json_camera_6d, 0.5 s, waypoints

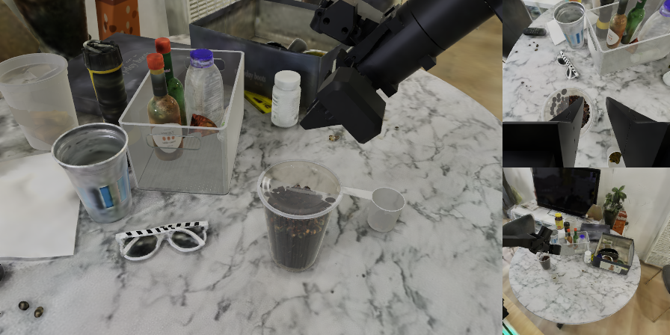R 71 -60 452, -62 48 63, 35 -55 76, 27. Camera 437, 1 -76 -65
{"arm": {"position": [0.071, -0.060, 0.452], "rotation": [-0.706, -0.688, -0.171, 0.349, -0.548, 0.760], "gripper": 0.027}}

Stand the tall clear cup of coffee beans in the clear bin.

{"arm": {"position": [0.084, -0.029, 0.460], "rotation": [-0.711, -0.683, -0.167, 0.350, -0.550, 0.759], "gripper": 0.027}}
